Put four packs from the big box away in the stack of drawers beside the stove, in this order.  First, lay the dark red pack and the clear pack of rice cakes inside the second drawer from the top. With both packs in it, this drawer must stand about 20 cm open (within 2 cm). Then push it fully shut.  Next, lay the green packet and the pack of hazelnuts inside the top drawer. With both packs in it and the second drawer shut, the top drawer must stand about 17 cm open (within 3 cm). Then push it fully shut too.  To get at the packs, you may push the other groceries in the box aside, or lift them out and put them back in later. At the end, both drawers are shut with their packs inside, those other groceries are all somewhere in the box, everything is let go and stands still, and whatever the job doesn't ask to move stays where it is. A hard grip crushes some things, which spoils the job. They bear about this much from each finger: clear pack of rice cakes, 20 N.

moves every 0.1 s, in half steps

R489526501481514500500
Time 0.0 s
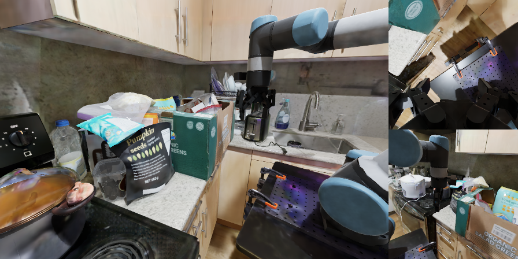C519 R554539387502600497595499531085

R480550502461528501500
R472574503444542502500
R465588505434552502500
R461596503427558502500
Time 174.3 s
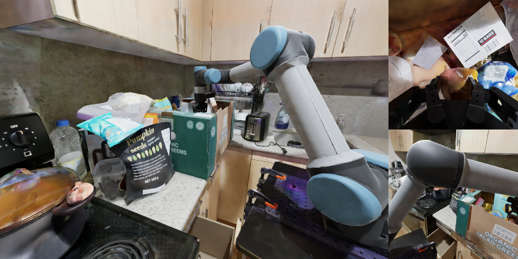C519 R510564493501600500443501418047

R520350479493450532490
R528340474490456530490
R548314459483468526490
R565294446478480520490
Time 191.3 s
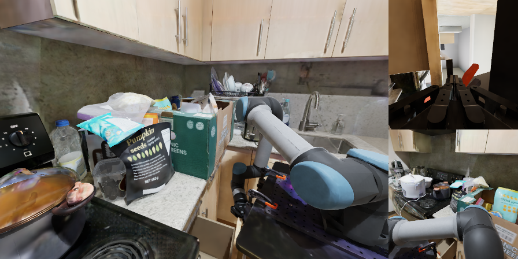C519 R561657384490495401599496490001

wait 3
R494500504501502498499
R489500507499504497499
R484500509499506497499
R482500511498508495499
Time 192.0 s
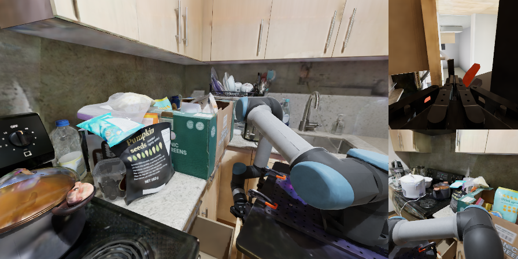C519 R560657384489495401599495489001

R475502512496512494499
R471502516496514494499
R462502519494520494499
R455502520494524494499
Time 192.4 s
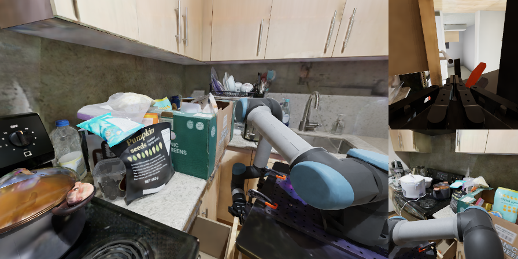C519 R556657385483493402598492484001

R447500524494528494499
R442500527496530494499
R439500530496530494499
R436500531497532497499
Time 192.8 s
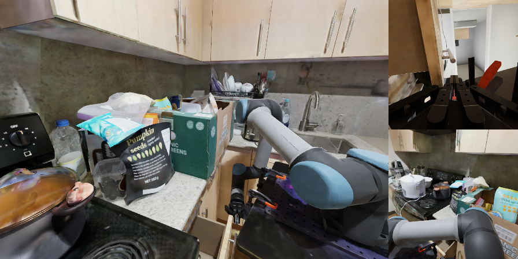C519 R550657387472492404596490473001

R436500533497532497499
R436500533497532497499
R436500533496532499499
R436500533498532499499
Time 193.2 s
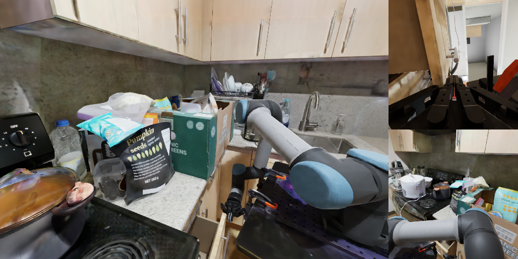C519 R542657390460491409591488461001

R436500533497534501499
R436500533499534502499
R436500533500536506499
R436502533499538508499
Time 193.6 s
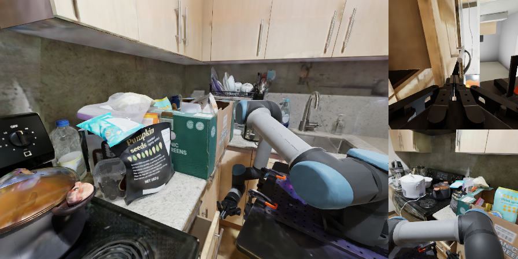C519 R534657393447489416585489449001

R436502533501538511499
R434502532502540511499
R434500532504540512499
R435500530508540513499
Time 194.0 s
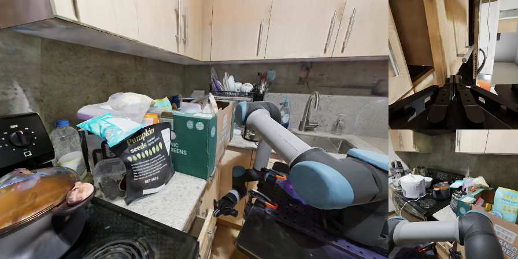C519 R526657397435487425576493435001

R435500530513542517499
R437500529516544520499
R440500526520544522499
R443500525524542523499
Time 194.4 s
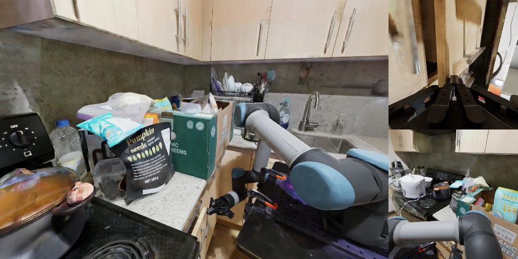C519 R519657400424485437563503423001

R450500523524536521499
R455500520523532519499
R467500516517522512499
R479500512512514508499
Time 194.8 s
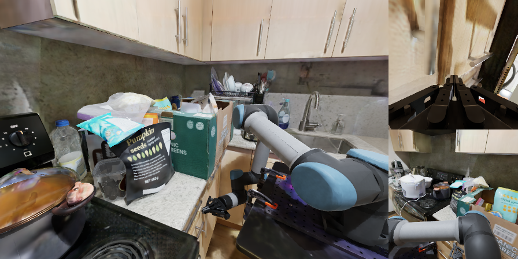C519 R513657401417484446552515416001

R489500509507508505499
R494500506504504501499
R496500505
R498500506
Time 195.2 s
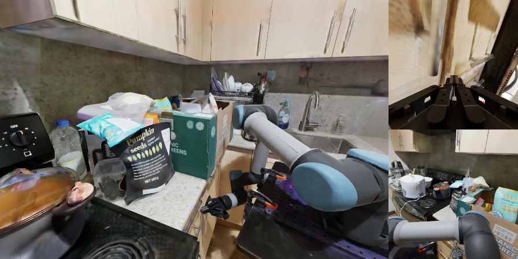C519 R512657402416484448550517415001

R499500504
R499500504
R499498504
R496498505
R496498505
R494498504
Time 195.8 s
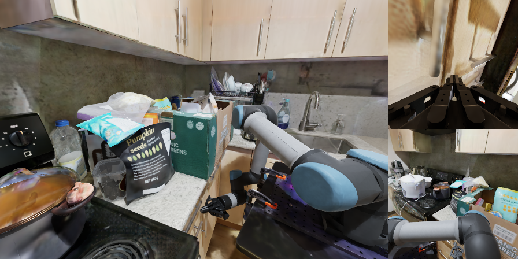C519 R512658402416485448549517415001

R494498504
R492498504
R492498504
R492498504
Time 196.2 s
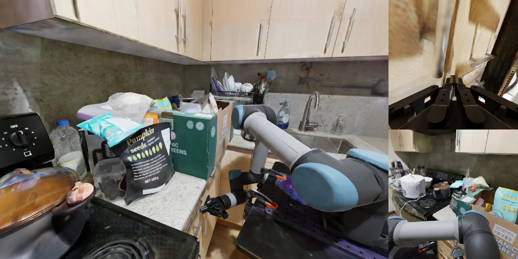C519 R511657403416485448549517415001

R492498504
R493498502
R500500500
hold
R503500499
R504500499
R506500500
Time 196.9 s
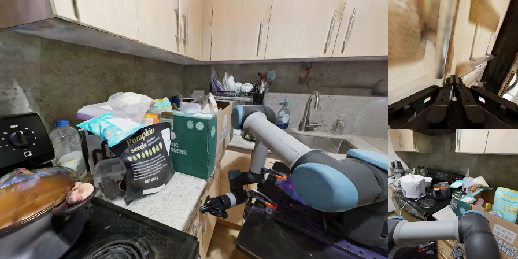C519 R511658403416485448549518415001

R506500500
R504498499
R504498499
R504498499
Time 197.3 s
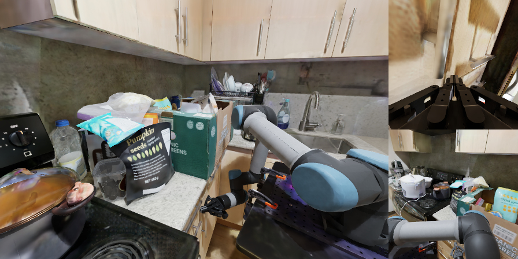C519 R511658403416485448549518415001

R504498499
R521486495491494497514
R537476490481488493508
R545458480475484492531
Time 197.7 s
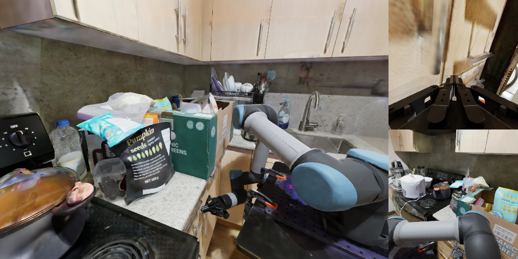C519 R513656402417484447551514415006

R547444474472480488531
R537432466472478488540
R528422461472476488540
R519418458472476488540
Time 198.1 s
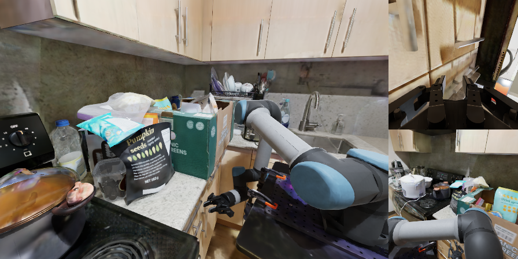C519 R518649399421481442559502419038

R511416455474476489540
R501424448480482491540
R493434440487488494534
R484442435493492495526
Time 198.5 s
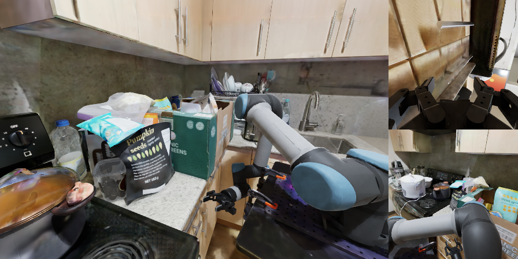C519 R519640393425479438565493424076

R479450431496496499515
R483464445
R488476462
R491486476
